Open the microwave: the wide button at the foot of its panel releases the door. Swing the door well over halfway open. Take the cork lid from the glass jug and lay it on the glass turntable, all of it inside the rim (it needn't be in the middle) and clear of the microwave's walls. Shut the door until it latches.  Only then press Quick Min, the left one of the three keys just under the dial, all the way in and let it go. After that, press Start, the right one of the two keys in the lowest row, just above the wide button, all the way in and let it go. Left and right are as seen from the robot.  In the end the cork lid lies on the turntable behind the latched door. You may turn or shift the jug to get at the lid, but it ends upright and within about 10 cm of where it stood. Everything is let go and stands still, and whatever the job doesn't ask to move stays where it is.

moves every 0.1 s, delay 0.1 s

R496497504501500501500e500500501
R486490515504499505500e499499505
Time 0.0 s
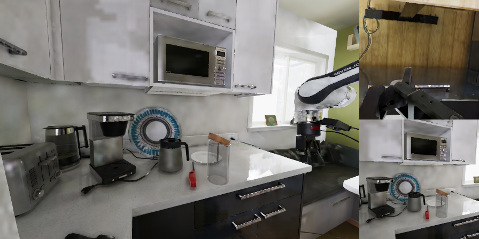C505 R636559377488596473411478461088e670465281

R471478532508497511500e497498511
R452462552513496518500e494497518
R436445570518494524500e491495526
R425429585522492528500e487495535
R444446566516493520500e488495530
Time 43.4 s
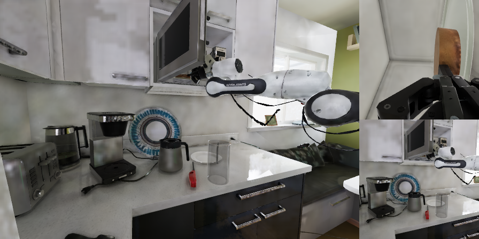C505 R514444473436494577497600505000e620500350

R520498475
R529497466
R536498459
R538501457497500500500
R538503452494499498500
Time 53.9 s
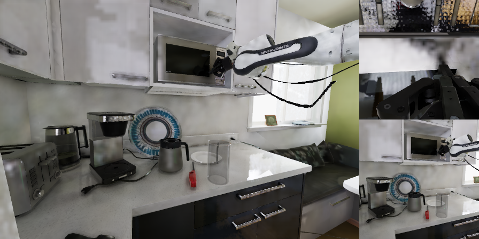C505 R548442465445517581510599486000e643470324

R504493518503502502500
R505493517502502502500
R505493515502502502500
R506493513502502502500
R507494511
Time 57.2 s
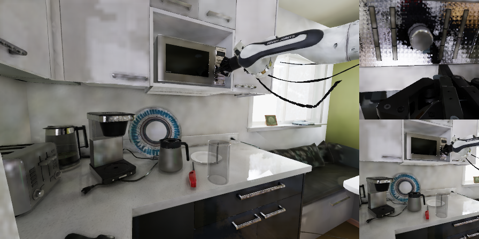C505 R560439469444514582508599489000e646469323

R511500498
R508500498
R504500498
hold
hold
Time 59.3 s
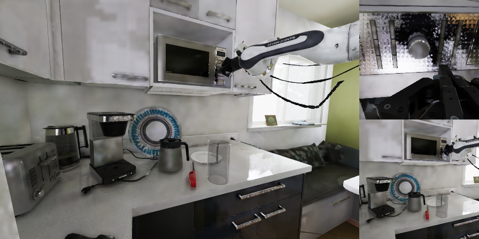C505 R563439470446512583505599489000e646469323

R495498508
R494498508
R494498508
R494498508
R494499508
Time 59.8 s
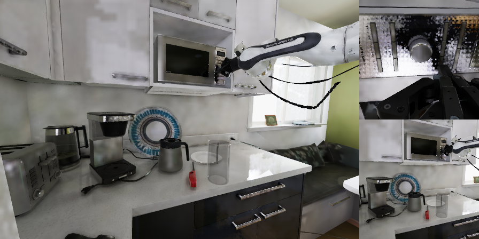C505 R562439471446512583505599489000e646470325

R494499507
R495499506
R495499505
R495499504
R495500504
R495500504
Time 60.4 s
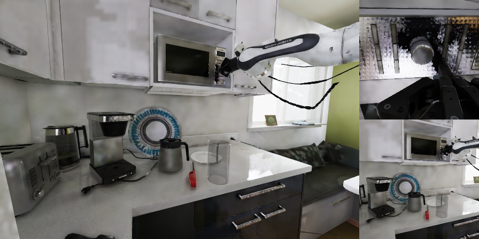C505 R562438472446511583505599490000e645470326

R495501504
R496501504
R496502504
R496502503
R496502503
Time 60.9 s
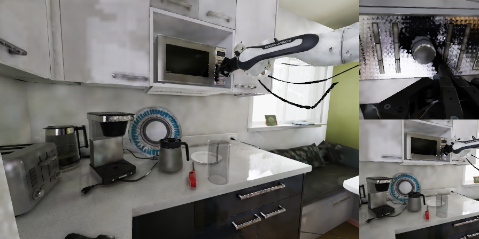C505 R562438472446512583506599489000e645471326

R496502503
R496502503
R496502503
R496502503
R496502503
R496502503
R505504493
R513506483
R523512487
R530516490
R533518495
R527516497502501497500
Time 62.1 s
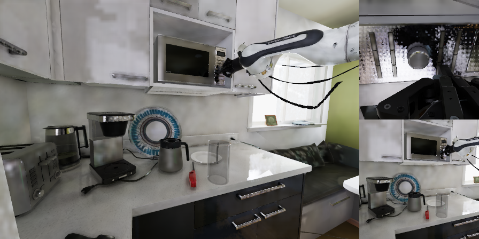C505 R566440472445512582505599488000e647470324

R520514499502501497500
R511510500502500498500
R506507501
R503505500
R502504500
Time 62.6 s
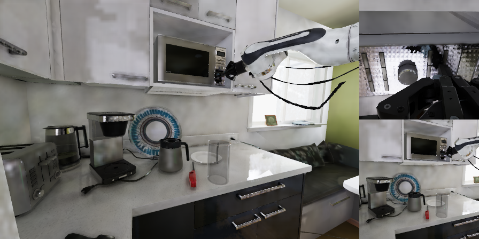C505 R571443474445513582506599488000e648469323

R502502501
R502501501
R502500502
R501500503
R501499503
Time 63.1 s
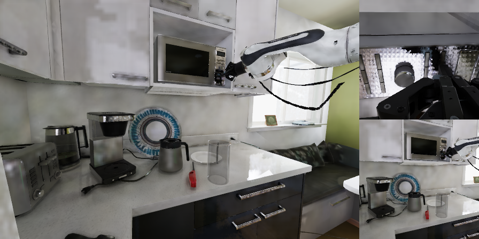C505 R571444475445513582506599488000e648469324

R500499503
R500499504
R500499505
R500500505
R500500505
R500500505
R500500505
R500500505
R500500505
R500500505
R500500505
R500500505
R500500505
R500500505
R500500505
R500500505
R500500505
R504501496502501498540
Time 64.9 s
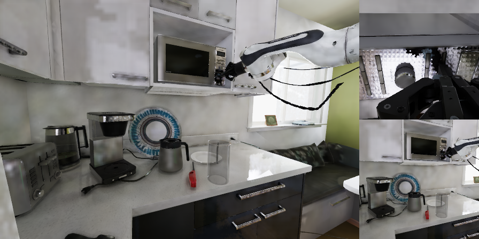C505 R571444476445513582506599488000e648470325

R507501488502501498540
R510502482502501498540
R510502482502501498540
R513503479502501499540
R514503479502501499540
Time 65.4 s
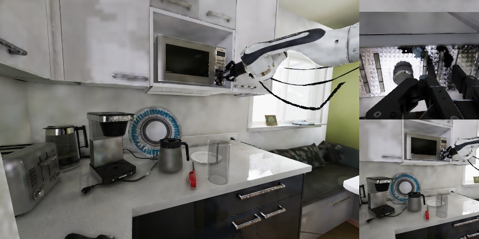C505 R571444474444513582506599488034e648469323

R515506479502501498540
R515508480501502498540
R514510481501502498531
R514510481501502498522
R514510482501502498514
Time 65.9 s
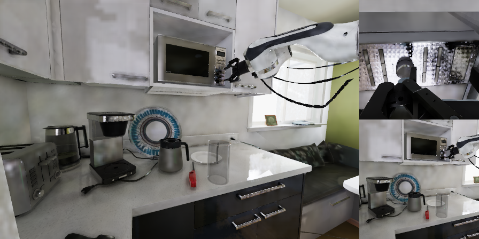C505 R573444471444512582505599489078e649467319

R514509483502502497505
R512508486502502497500
R511508488501502498500
R510507490
R509507491
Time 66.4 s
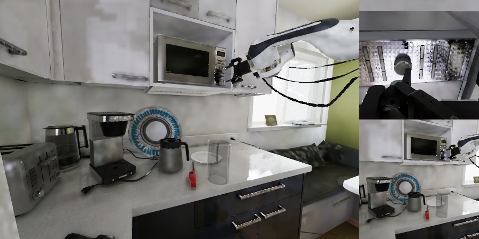C505 R575444468444512582505599489088e650467316

R509507491
R509506491
R507506491
R505505493
R503504496
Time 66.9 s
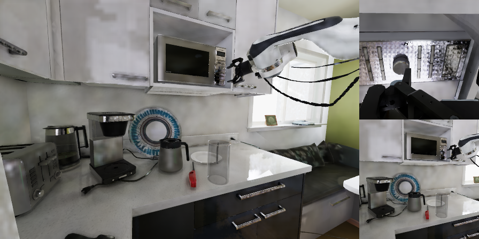C505 R576445467445512583506599489088e650466314

R501503499
hold
R499500502
R499499502
R499498502
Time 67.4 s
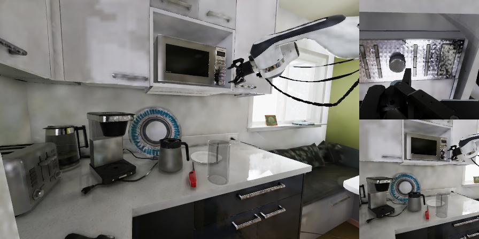C505 R577446466446513583507599489088e650466312

R499498502
R499498502
R499498502
R499498502
R499498502
R499498502
R499498502
R499499502
R499500502
R499500502
R499500502
hold
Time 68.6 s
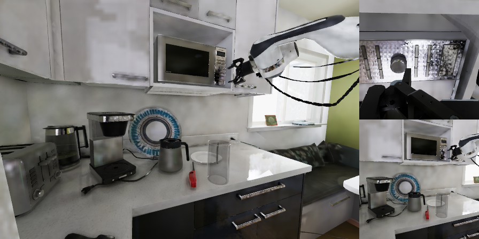C505 R577446466446513583507599489088e650466313

hold
hold
hold
hold
hold
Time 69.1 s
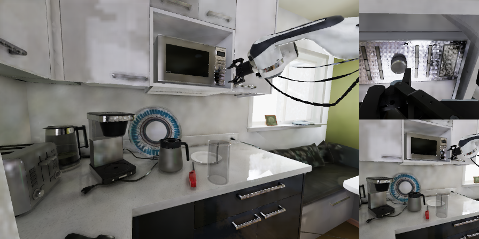C505 R577446466445512583506599489088e650466313

done
